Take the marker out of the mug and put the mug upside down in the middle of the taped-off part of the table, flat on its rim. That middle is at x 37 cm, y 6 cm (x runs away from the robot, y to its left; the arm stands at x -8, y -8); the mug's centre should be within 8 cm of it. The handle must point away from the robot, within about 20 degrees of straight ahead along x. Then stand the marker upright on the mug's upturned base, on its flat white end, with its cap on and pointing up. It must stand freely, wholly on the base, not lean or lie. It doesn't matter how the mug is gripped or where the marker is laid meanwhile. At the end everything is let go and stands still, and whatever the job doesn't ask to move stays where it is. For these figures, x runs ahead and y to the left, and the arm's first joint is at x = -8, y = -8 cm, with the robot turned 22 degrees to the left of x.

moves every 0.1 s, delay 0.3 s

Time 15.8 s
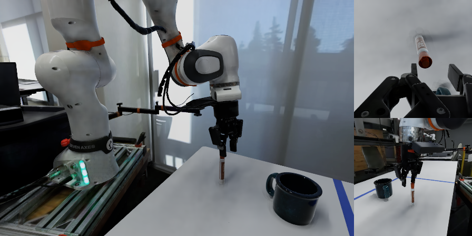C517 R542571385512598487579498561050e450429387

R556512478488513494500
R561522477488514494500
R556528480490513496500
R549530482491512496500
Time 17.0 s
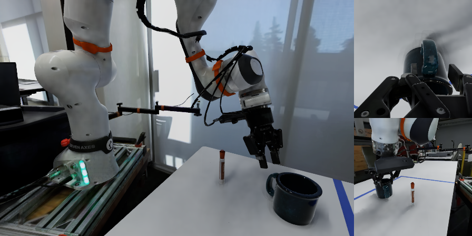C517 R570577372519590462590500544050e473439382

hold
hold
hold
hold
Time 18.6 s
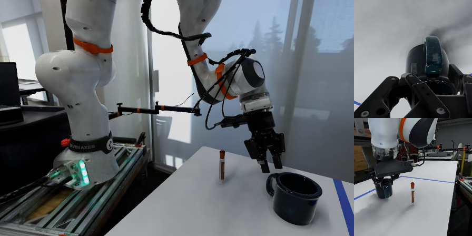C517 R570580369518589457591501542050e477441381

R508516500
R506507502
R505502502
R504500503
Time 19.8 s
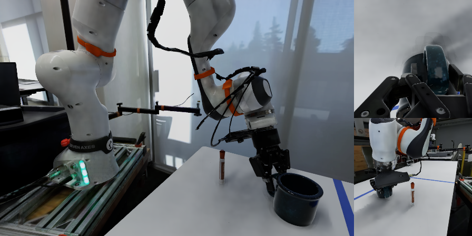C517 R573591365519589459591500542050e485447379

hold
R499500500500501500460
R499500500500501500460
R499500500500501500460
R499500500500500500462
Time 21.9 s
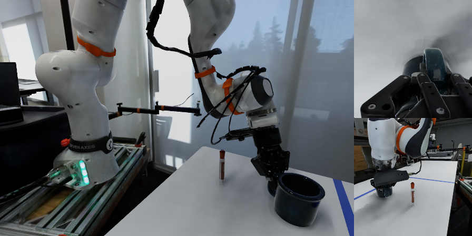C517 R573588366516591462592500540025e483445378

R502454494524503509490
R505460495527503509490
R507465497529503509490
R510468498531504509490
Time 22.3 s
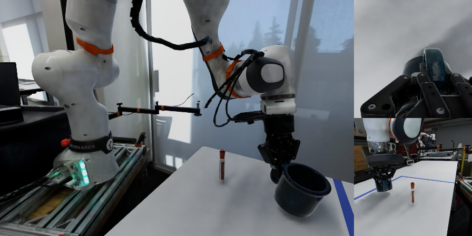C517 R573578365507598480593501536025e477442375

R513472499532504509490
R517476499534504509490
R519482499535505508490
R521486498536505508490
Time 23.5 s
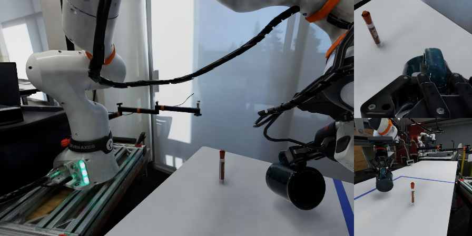C517 R575566361485565575598500520025e485464344

R510494500508501502490
R508490501505501502490
R506488501503501502490
R504488501502501502490
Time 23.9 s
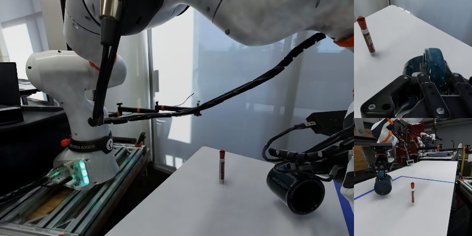C517 R577569360486553584598499518025e488474338

R502488501502501502490
R502489501502501503490
R501491500502501503490
R501494500
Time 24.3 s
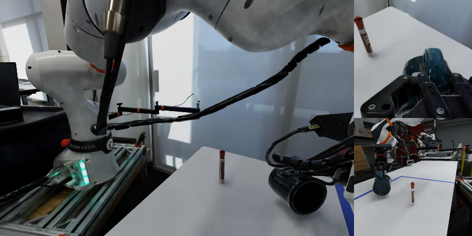C517 R578568360486552584598498518025e488476337

R501498500
hold
hold
hold
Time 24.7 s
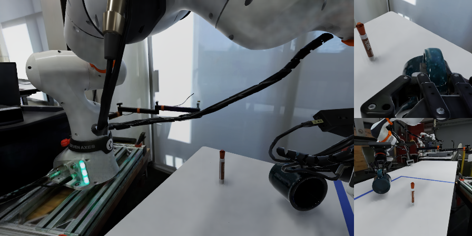C517 R579566360485550585599500517025e488476337

hold
hold
hold
hold
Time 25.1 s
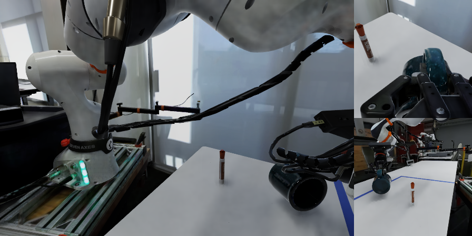C517 R579566360485550586599500517025e488477337

R499505500
R499511500499500500490
R499518500
R500523499498500499490
R501524498
R501522497497499498490
R501520497496499498490
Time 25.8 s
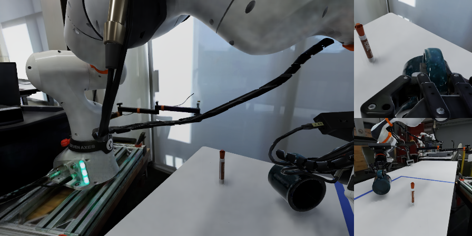C517 R579568361485549586599501517025e489478336

R501518496496499498490
R501518495495498498490
R500518495495498498490
R500519495495498497490
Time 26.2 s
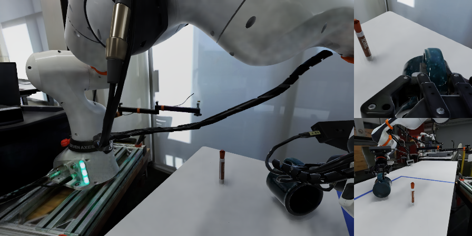C517 R579572361486548587599502515025e489480336

R500519496495498497490
R500517496495497498514
R499515496495497498509
R499513496495497498509
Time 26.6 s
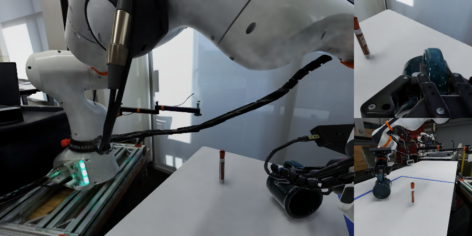C517 R579574361487548587599501514025e489481336

R498514496495497498500
R497515496495497498500
R496515496495497499500
R496515496495498499500
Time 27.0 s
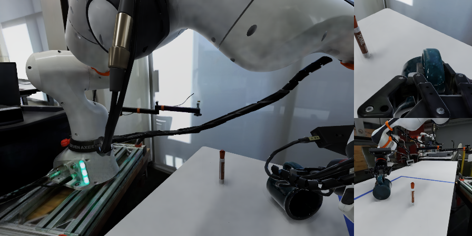C517 R580574361487548587599501515034e490482336

R498512497496499499500
R499510497497499499500
R499510497497499499500
R499510497
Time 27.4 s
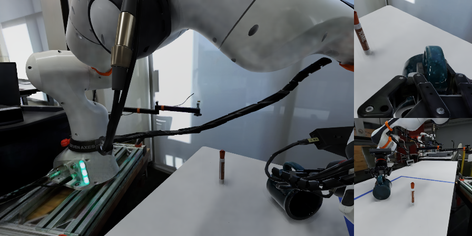C517 R579575361486550586599500516034e490482336

R499509497495500499500
R498508497493500499500
R498505497488500498500
R498503497482500497500
R496501497474500496500
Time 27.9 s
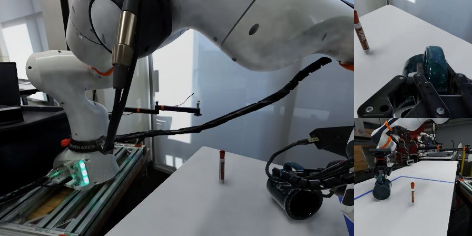C517 R579575361485550585599500517034e490480337

R493498497469500496500
R490497498463501496500
R486495498461502496500
R483494499460502496500
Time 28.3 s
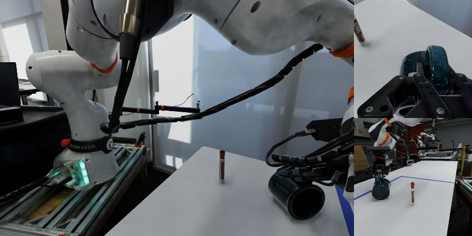C517 R582575361488565575598498518034e489472342

R481493500460502496500
R480493500460503495500
R480494501461503495500
R480495501462503494500
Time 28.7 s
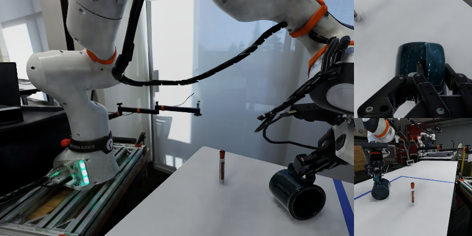C517 R584575360493590544598499519034e486457355

R482495501464503494500
R483496501465503494500
R485497501466503494500
R486498501467503493500
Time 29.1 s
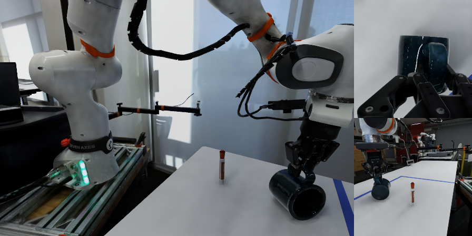C517 R583574360499600504598500520034e482447369

R488499502467503493500
R489501502468502492500
R489501502467502493500
R489502501468503493500
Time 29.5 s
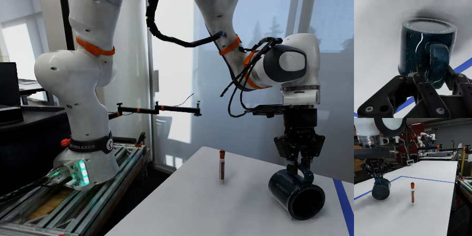C517 R582573359505594467598501519034e481444380

R491505500468503494500
R494508500472503494500
R496510499476502495500
R499509498482502496500
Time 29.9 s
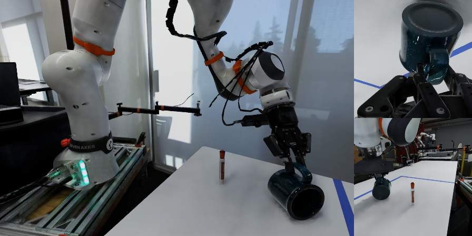C517 R580572360512577437598501519034e483445390

R501508497487502497500
R501506496493502498500
R501505496496501499500
R500504497
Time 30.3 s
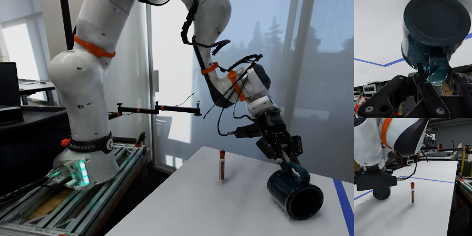C517 R579573361514561422598500518034e486448396

R498504498
R498505499
R498505500
R498505501
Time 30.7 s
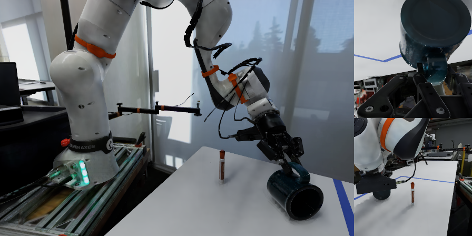C517 R579573360515559420598500518034e487450397

R499503501
hold
hold
hold
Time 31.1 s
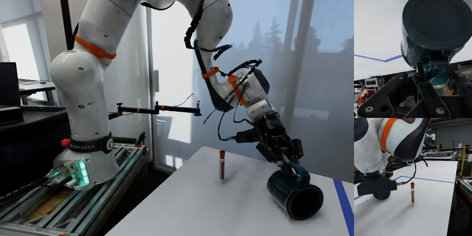C517 R579575359514558420598500517034e488450398

hold
hold
hold
hold
hold
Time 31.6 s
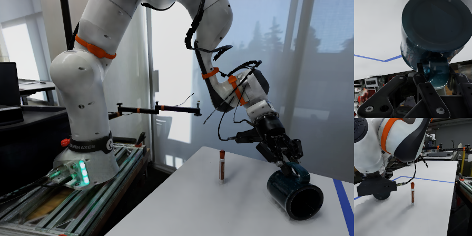C517 R579575360514558420598500517034e488451398

R500502499501501500500
R500504498
R501508497501502500500
R502511497501503500500
R502512497
R502513497501503500500
R501512498
R500512499
R499512500501502501466
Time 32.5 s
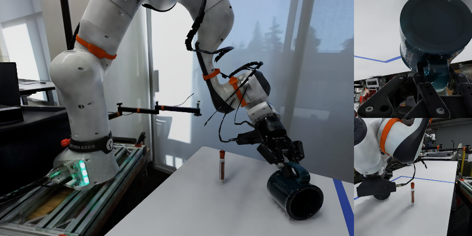C517 R579575359514557419599500516034e489451398

R499512500502502501466
R498513500502502501469
R498514501503501501476
R498514501503501501476
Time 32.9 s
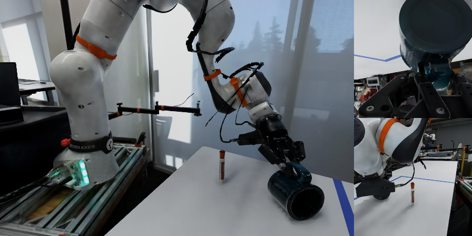C517 R580575358513556418599499515024e490452398

R498514501503501501476
R498514501503501501490
R498514501503501501490
R498514501503501501490
R498514501503501501490
R498507501503501501490
R498499501503501501490
R498488501504500501490
R497478501505500502490
R494468500512495503490
R491459499519490505490
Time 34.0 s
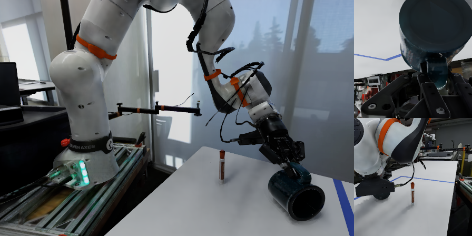C517 R580575358512556418599499515024e489452397

R485456498526486506490
R479456495529483507490
R474461495530482508490
R473467497529481508490
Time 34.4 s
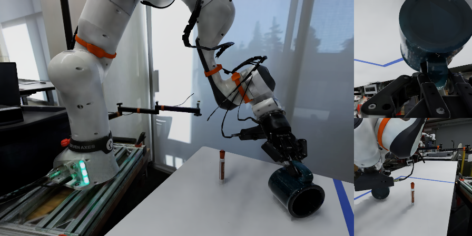C517 R581572358514569429598501520024e485447393

R474474500527482509490
R477478503525482509490
R480482504524482509490
R483483504523482508490
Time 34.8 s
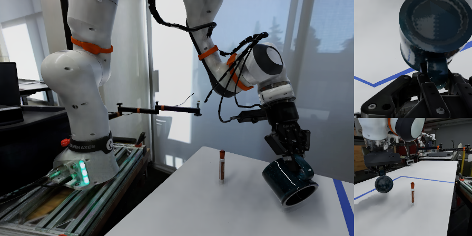C517 R576568355514589456594502534024e475439384

R484486502523481509490
R484488501523481510490
R483491499523481513490
R486493499524480515490
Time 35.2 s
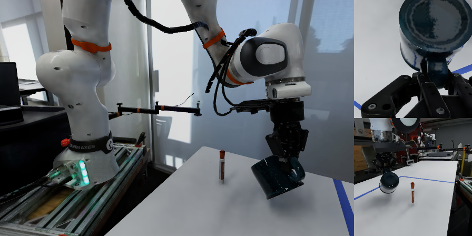C517 R571568355508598482588502548024e470437379

R489498499525480517490
R492503499525480519490
R494509498525480520490
R496513498525481521490
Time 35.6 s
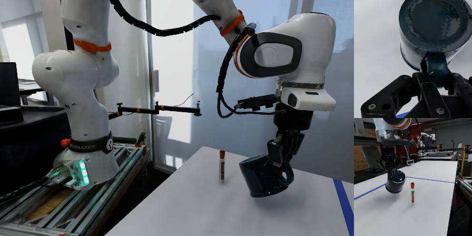C517 R563570354492599506578502562024e473439374

R498517498523482521490
R499519498521483520490
R501519499518486517490
R502517499514488515490
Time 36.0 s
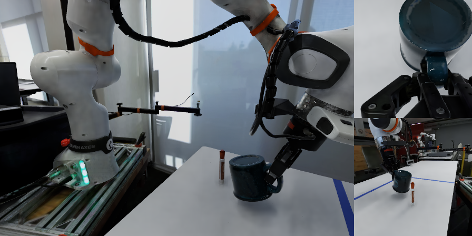C517 R558576352467591525565503576024e483449366

R504510498509491510490
R504503497505494506490
R504494496502495503490
R502486497501496502490
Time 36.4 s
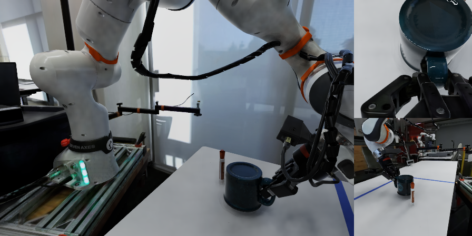C517 R556586353450579534556500583024e494463360

R500481497500496501490
R499480498500496501490
R498481498500497501490
R497482498500497501490
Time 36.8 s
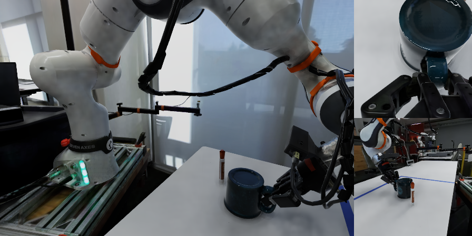C517 R558589352448578535555500583024e497469358

R498484499
R498487499
R497491500
R497495501
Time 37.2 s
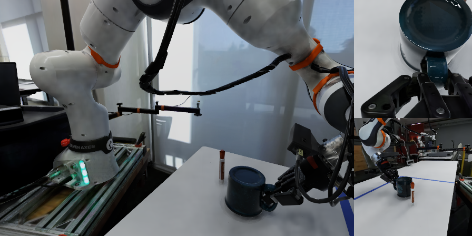C517 R558586352447577534554500584024e497469358

R497499501
R497501501
R497502501
R498502501
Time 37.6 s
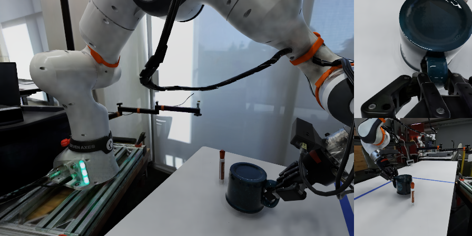C517 R558583351447578534553500585024e497468359

hold
hold
hold
R502501498
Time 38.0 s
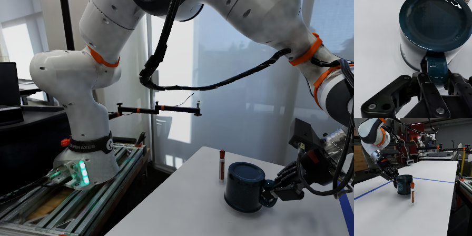C517 R557584352446577534553500585024e497467359

R502501499
R501502499
hold
hold
hold
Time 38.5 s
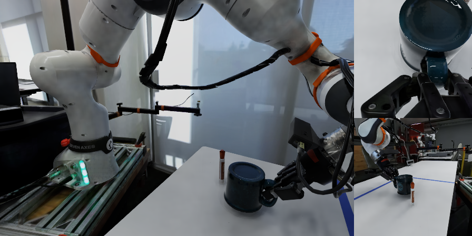C517 R557584352446577534553500585024e497467359

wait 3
R501505500
R501510500
R500513500
R500516500
R501517500
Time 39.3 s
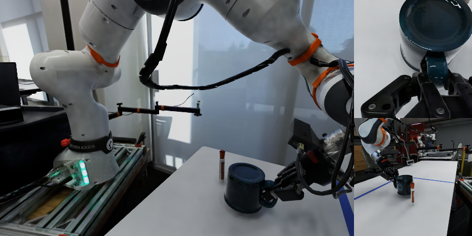C517 R557584352447578533553500585024e497467359

R502517500
R503517500501500501490
R503516500
R503516500
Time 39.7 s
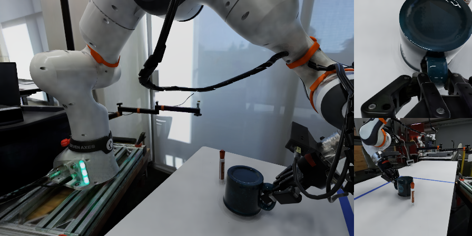C517 R557587352447578533553500585024e497468359

R504516499
R505513499501499501526
R505510499501499501526
R505510499501499501526
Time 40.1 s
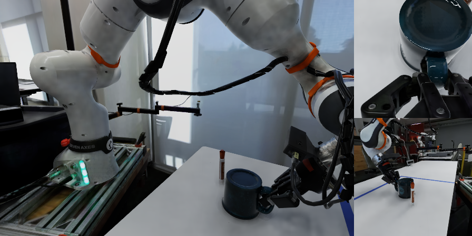C517 R556590352446578533553501585024e497469359

R505511499501500501518
R504511498501500501510
R504511498
R504510499
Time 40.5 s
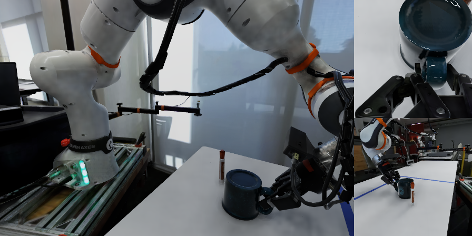C517 R556590352446578533553500585049e498469359

R503508499
R502505499
R501502499
hold
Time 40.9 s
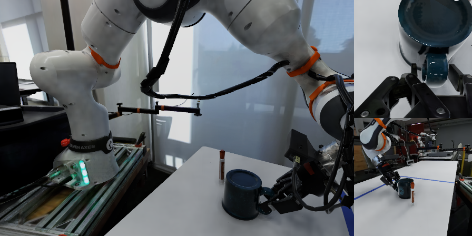C517 R557592352446577534553500585050e499471358

R500498500
R502493499499500499500
R503489498499501498500
R507474496497503495500
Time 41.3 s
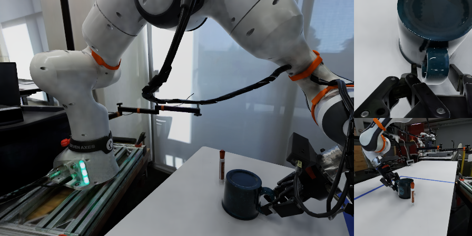C517 R558593352446577534553500585050e500473358

R510459495495504492500
R508443500491507488500
R503433506489510484500
R484436526487512482500
